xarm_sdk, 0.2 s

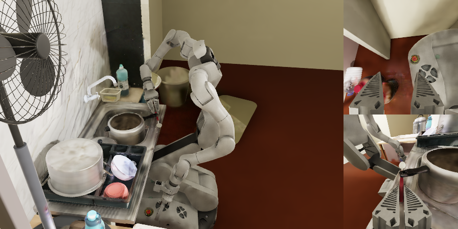R 116 -219 23, -28 74 -62, 96 25 -13, 13. L 74 326 -334, 37 10 -92, -14 -98 -17, 119. Base. Camera -32 1521 1206, 2 -83 -56, -100 -2 0
right.set_servo_cartesian([115.5, -218.6, 23.5, -168.1, -51.0, 95.4])
right.set_gripper_position(93)
left.set_servo_cartesian([74.3, 325.9, -333.6, -169.8, -20.2, -11.9])
left.set_gripper_position(840)
base.move(0.0, 0.0, 0.0)

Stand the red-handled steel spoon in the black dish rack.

right.set_servo_cartesian([107.0, -229.0, 27.0, -167.8, -50.8, 102.1])
right.set_gripper_position(0)
left.set_servo_cartesian([74.5, 326.1, -333.6, -169.8, -20.3, -11.9])
